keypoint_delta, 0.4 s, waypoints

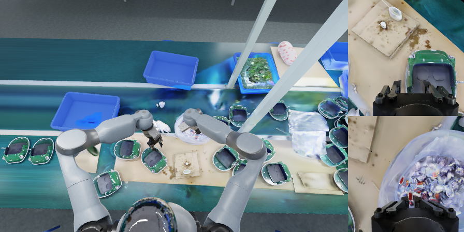R 175 1153 490, 23 96 13, -44 -1 90, 10. L -84 1132 361, 21 95 -23, -74 0 -68, 41. Camera 1233, 1 88 47, 100 -1 0

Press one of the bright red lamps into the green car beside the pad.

R500500500495500509505500491 L512554486497500497504499503
